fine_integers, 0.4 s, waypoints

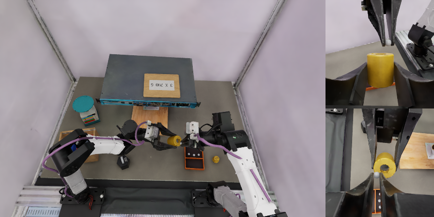R 174 -143 261, 10 89 -45, 99 -4 16, 11. L 199 -111 224, -17 -98 13, -97 15 -17, 46. Camera -140 -46 964, 57 -1 -82, 2 -100 3
17396,-14333,26051,-15404,-16376,-11108,1084,19860,-11084,22421,9045,-12870,12606,4590

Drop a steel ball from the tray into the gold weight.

19027,-12784,25977,-15229,-16681,-12084,336,19901,-11069,22331,9131,-12899,12548,0
